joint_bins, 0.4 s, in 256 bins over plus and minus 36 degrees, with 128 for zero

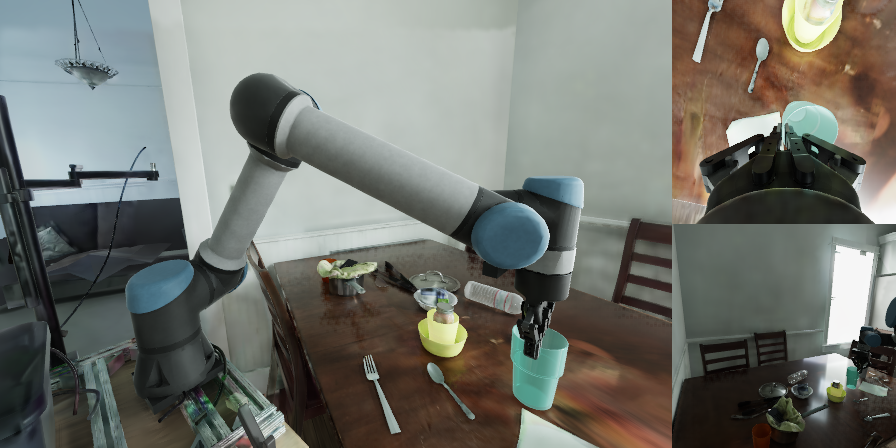R joints -247 -55 83 -118 -89 -147, 586 395 141, -1 2 -100, 17 98 2, 4. Camera 602 -158 475, -63 74 -21, 77 64 -4

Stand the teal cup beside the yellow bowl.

130 122 131 131 128 130 0
